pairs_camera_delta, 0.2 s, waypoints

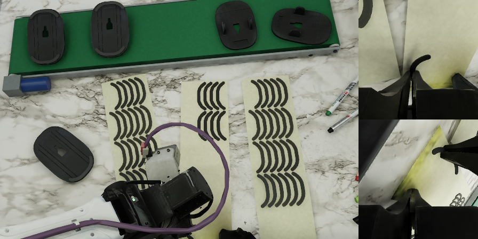R 83 224 809, -54 4 84, -61 -70 -36, 0. L 7 199 823, 27 10 96, 94 -23 -24, 5. Camera 852, -9 -38 -92

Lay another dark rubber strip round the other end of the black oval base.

R: position x=+7 y=+6 z=+5 rotation rx=-1.5 ry=+1.9 rz=-0.6 | L: position x=-5 y=+3 z=+3 rotation rx=+6.4 ry=+2.5 rz=-3.7 grip=-5
